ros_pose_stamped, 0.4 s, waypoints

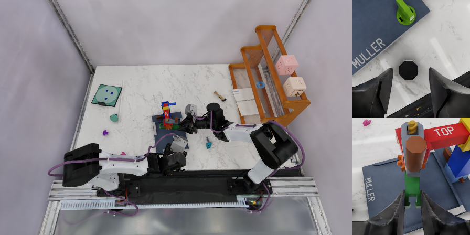R 268 14 110, 14 96 -24, 99 -14 0, 20. L 132 36 38, 62 -36 -70, -50 -87 0, 48. Camera -167 28 953, 50 0 -87, -1 -100 -1
right_pose: {position: {x: 0.2681, y: 0.0141, z: 0.1099}, orientation: {x: -0.593, y: -0.515, z: -0.467, w: 0.405}}
right_gripper: {position: 0.0198}
left_pose: {position: {x: 0.1320, y: 0.0361, z: 0.0383}, orientation: {x: 0.889, y: -0.239, z: 0.376, w: 0.101}}
left_gripper: {position: 0.0479}

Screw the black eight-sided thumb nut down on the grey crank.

right_pose: {position: {x: 0.2680, y: 0.0141, z: 0.1099}, orientation: {x: -0.593, y: -0.516, z: -0.468, w: 0.405}}
right_gripper: {position: 0.0000}
left_pose: {position: {x: 0.1322, y: 0.0383, z: 0.0338}, orientation: {x: 0.891, y: -0.245, z: 0.368, w: 0.103}}
left_gripper: {position: 0.0478}
